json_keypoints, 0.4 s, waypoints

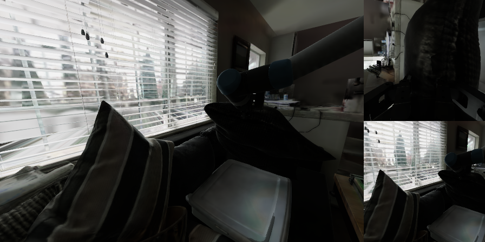R 474 -54 736, -2 -90 -43, -7 43 -90, 29. Camera 305 622 826, 66 -72 -21, -74 -67 -3
{"arm": {"points": [476.5, 54.3, 787.7, 475.5, -64.5, 757.9, 472.0, -43.3, 713.9]}}

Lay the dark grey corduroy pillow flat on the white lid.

{"arm": {"points": [456.0, 173.6, 674.7, 454.7, 58.6, 638.9, 453.4, 66.2, 620.4]}}
